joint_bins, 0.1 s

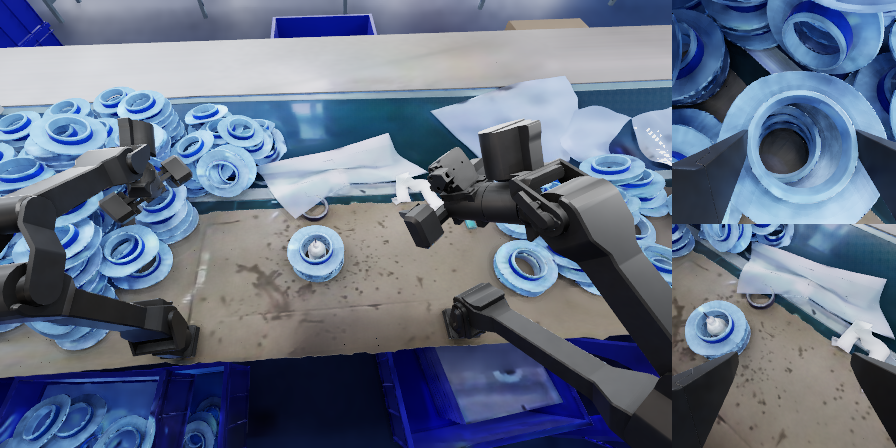R joints 22 43 54 -59 -11 -12, 187 -200 240, 55 43 -72, 61 -79 0, 85. L joints 5 86 55 -33 -22 -36, 333 403 108, 37 42 -83, 72 -69 -3, 74. Camera -98 -23 668, 50 -3 -87, -6 -100 0

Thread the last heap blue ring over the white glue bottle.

128 128 128 128 128 128 252 122 126 136 116 127 126 184
